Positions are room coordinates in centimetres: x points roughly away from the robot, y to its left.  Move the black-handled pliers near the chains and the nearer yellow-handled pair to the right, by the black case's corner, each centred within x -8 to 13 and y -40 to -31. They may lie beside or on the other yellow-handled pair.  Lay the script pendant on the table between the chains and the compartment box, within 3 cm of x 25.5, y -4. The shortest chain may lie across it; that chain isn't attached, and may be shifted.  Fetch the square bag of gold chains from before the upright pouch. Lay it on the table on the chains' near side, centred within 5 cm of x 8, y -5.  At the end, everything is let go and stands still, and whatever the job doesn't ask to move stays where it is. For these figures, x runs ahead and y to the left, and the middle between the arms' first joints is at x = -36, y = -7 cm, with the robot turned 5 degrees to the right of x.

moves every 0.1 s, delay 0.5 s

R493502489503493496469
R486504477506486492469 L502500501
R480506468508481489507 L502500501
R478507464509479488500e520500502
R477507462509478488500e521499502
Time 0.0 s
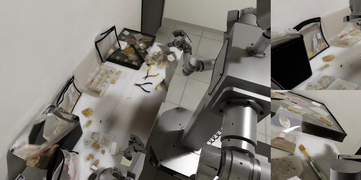C554 R566704504415536538451473417124e643704450 L482702305414536537539498592129e538688242

R476507461510477487500
R475507462510476487500
R476507462510476487500
R476507462510477488500e514498508
R476507462509477488500e512498503
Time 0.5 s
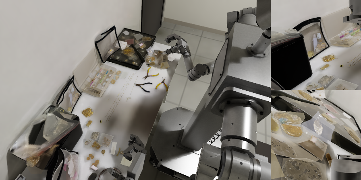C554 R557707490414548516476490403090e651704452 L482702305414535537539498592129e538688242

R476507461509477487500
R476507462510477487500
R476507462510477488500
R475507462509477488500e494501505
R475506462509476487500e489501500
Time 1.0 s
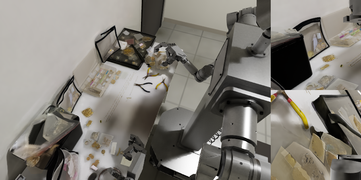C554 R543711468427568489522509403090e658704460 L482702305414535537539499592129e538688242

R475506461508476487500
R475505463507478488500
R476506463507479489500
R480504472506483491500e452492528
R485504478505486492500
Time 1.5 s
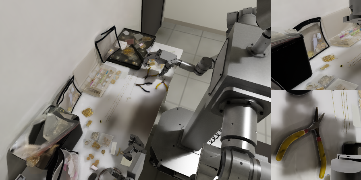C554 R530716446455586477565515426091e655703467 L482702305414535537539499592129e538688242

R491502489503493496500
R496500500
R499501501
R499501501
R499501502
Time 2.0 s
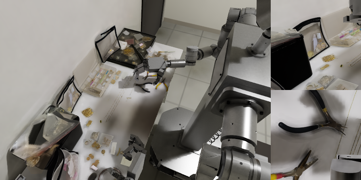C554 R519718428482596478590507457091e636702478 L482702305414535537539499592129e538688242

R499501502
hold
hold
hold
hold
R500506493494500493489
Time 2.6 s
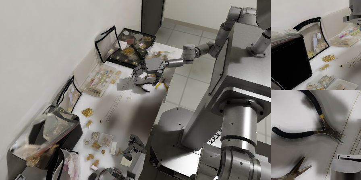C554 R518718427485597479592506461091e630700482 L482702305414535537539499592129e538688242

R500511486488499486489
R505513489492504487505
R509513495498510490500e506510468
R512512500501512494500e520515456
R515510502503512497500
R509505503503507499500
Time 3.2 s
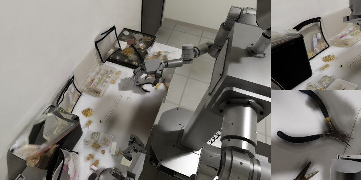C554 R518721425493596474592496461078e629700481 L482702305414535537539499592129e538688242

R502501502e505502491
hold
hold
hold
hold
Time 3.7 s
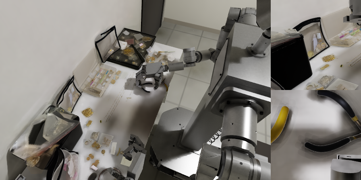C554 R523727425501596473583484446078e631703469 L482702305414535537539499592129e538688242

R500506499
R500512498
R500511499
R500509500e508502489
R501505498500493500500e503500508
R503501495499485500500
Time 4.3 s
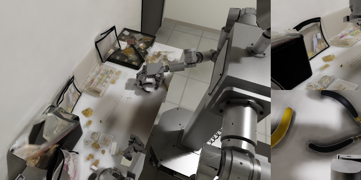C554 R523727424500596474583485446078e633703467 L482702305414535537539499592129e538688242

R504501496500483500500
R503500496500483500500
R502500497500483500500
R502500497500483500500
R502500497500483500500
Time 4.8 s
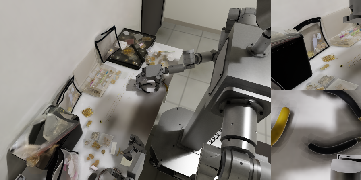C554 R523730423501596473587486452078e634703468 L482702305414535537539499592129e538688242

R501500498501483500500
R500500498501483500500
R500500498500483500500
R500500498500483500500
R499499497500483500500
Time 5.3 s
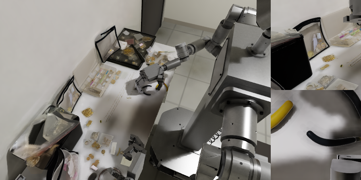C554 R524730420509596475598486483078e623694492 L482702305414535537539499592129e538688242

R498499498500487500500
R499500499500491500500
R500500498501491500500
R499501499503490500500
R498501498503487500500
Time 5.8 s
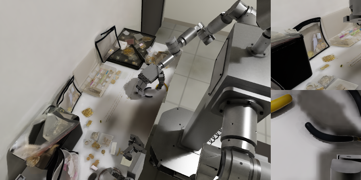C554 R525730418517597480598486515077e609678505 L482702305414535537539499592129e538688242

R497501497502484501500
R501497496500491500500
R505493496
R503487499e504499505
R500481500e502495506
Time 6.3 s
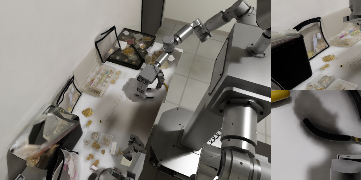C554 R525730417521596483593486534076e603672505 L482702305414535537539499592129e538688242

R499490502
R500498501
hold
hold
hold
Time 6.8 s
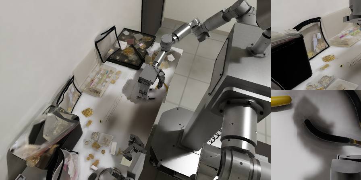C554 R527727415525596486588484544078e600670504 L482702305414535537539499592129e538688242

R505491493496504502500
R510482487491508504500
R517481483487513505500
R522481479484516506500
R523492481491518500500
R525503481498519494500
R522513485504519491500
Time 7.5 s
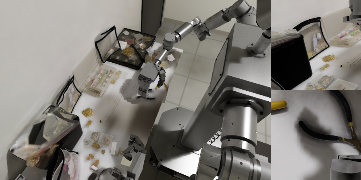C554 R527723414520596482590489541078e603672506 L482702305414535537539499592129e538688242

R523519484505518487500
R522519484503514487500
R515516489503511491500
R508509494501506495500
R502501498e506504492
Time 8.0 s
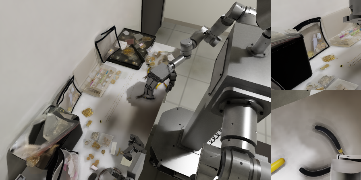C554 R538718405508594466599496511079e621686502 L482702305414535537539499592129e538688242

Re504502496
hold
hold
hold
R501507500
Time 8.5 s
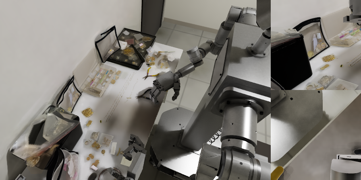C554 R546726399517594469597479490079e630699486 L482702305414535537539499592129e538688242

R501514500
R500513501
R500508501e515506488
R502504506e518505491
R505501510
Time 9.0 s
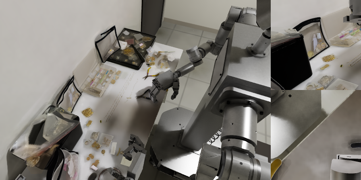C554 R545726400516594469597480490079e631699485 L482702305414535537539499592129e538688242

R504500517
R503500523
R501500524e509495515
R499501524e507494515
R496500522
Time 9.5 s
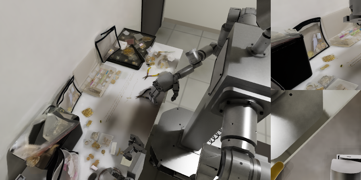C554 R546730401516594469597480490079e637701483 L482702305414535537539499592129e538688242

R496500520
R500497511
R503494502
R502487499
R500481500
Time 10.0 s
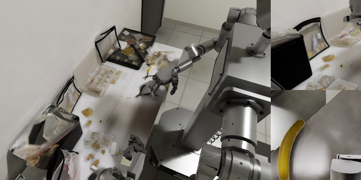C554 R547730413516593468597480490079e640698492 L482702305414535537539499592129e538688242

R500489500
R500498500
hold
hold
hold
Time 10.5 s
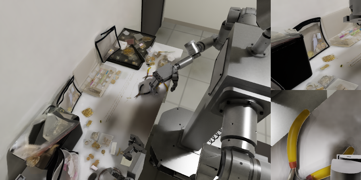C554 R547727417516593468597479490079e640695496 L482702305414535537539499592129e538688242

R489497506502507500539
R478494512503514500539
R469494514503519500516
R462494515503521501500
R462497512507522502500
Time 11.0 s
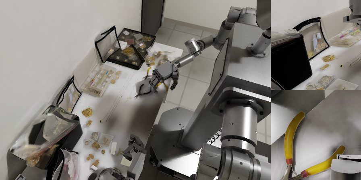C554 R546724417516594468598480490079e638695496 L482702305414535537539499592129e538688242

R464500507511522502500e492510419
R469505504516520502500
R473507499519518503500
R478508500518514502500
R481507498514511502500
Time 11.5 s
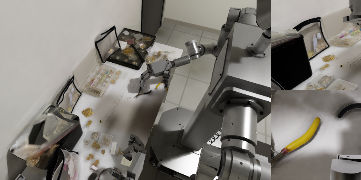C554 R532722424506596472590483460116e637701477 L482702305414535537539499592129e538688242

R490505498507506501500e494491474
R498499500e501496487
hold
hold
hold
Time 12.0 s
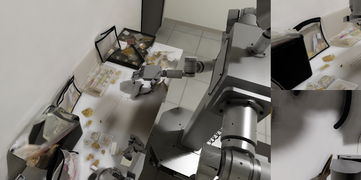C554 R517727425497600501572503431117e632701442 L482702305414535537539499592129e538688242

hold
R506502501500505500495
R513503502500510500495
R514508504501506499490
R513512503501501500490
R507512502500500500490
R502512501500500500490
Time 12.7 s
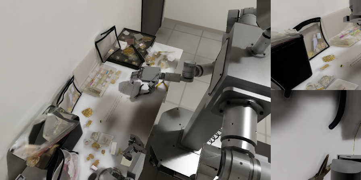C554 R516727425496600505568506427117e631699436 L482702305414535537539499592129e538688242

R500509500500500500490e502499495
R500506500501500500490e503498494
R500506500500500500490
R500505500500500500490
R500505500500500500490
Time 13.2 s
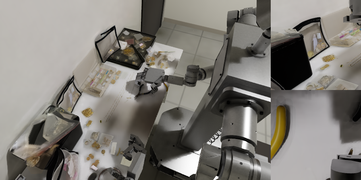C554 R521732425497600505563506423085e635699433 L482702305414535537539499592129e538688242

R500505500500500499490
R500504501
R501504500
R501504500500500500496
R501503501
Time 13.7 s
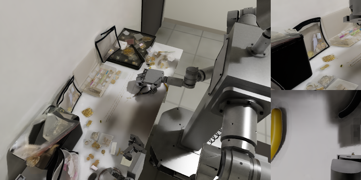C554 R520734425496600505563507423052e635699432 L482702305414535537539499592129e538688242

R501497500500500499508
R504494502500501499509
R502482500500500500506
R500474500500500500506
R500484500499500500506
